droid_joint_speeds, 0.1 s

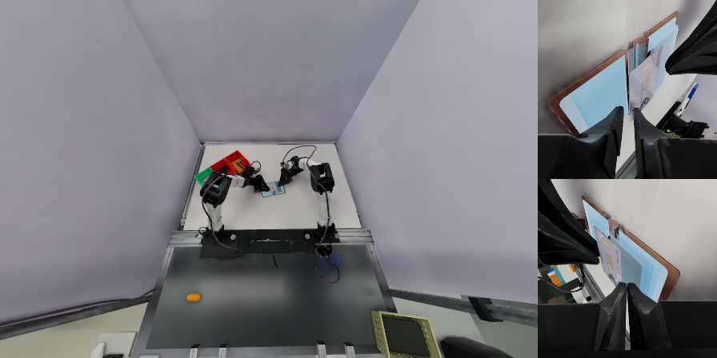R joints 14 133 93 -48 -54 3, 350 -69 26, -19 79 -58, 13 -56 -82, 0. L joints -26 115 58 3 39 -50, 316 13 22, 14 -77 -63, 13 -61 78, 13. Camera -162 13 954, 51 -1 -86, -1 -100 0

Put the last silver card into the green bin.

[0.00, -0.01, -0.01, 0.02, 0.00, 0.00, 1.00, 0.00, 0.04, 0.09, -0.12, 0.01, 0.03, 0.84]
